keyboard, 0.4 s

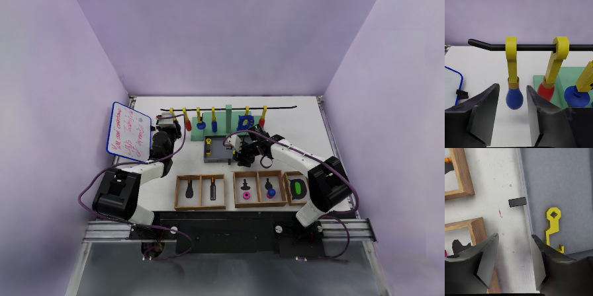R 70 863 459, -63 76 16, 17 -7 98, 42. L -234 760 600, -1 0 100, 100 0 1, 36. Camera 950, -1 86 52, 100 1 0

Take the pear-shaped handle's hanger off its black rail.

R> a1 r1 L> x1
